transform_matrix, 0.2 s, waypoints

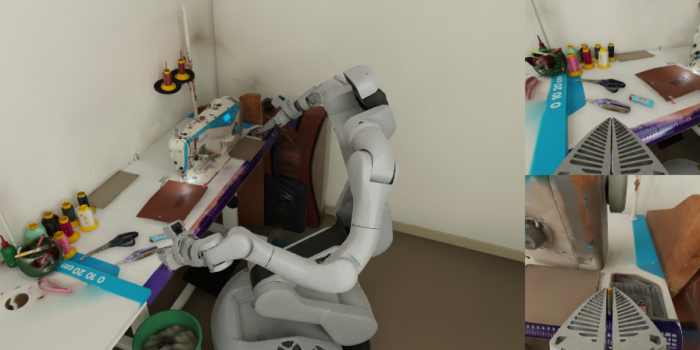R 14 -766 46, 69 -33 -64, -44 -90 -1, 7. L 477 87 95, 52 -64 -56, -78 -63 0, 0. Base. Camera 307 1094 1057, -13 -81 -56, -99 16 0
right matrix: 0.576 -0.438 0.690 0.014 -0.288 -0.899 -0.329 -0.766 0.765 -0.009 -0.644 0.046; gripper: 0.007
left matrix: 0.348 -0.780 0.520 0.477 -0.439 -0.626 -0.645 0.087 0.828 -0.004 -0.560 0.095; gripper: 0.000
base: 0.000 0.000 0.000

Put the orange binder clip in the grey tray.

right matrix: 0.580 -0.444 0.683 0.006 -0.289 -0.896 -0.337 -0.777 0.762 -0.002 -0.648 0.043; gripper: 0.000
left matrix: 0.348 -0.780 0.520 0.477 -0.440 -0.626 -0.644 0.086 0.828 -0.004 -0.561 0.095
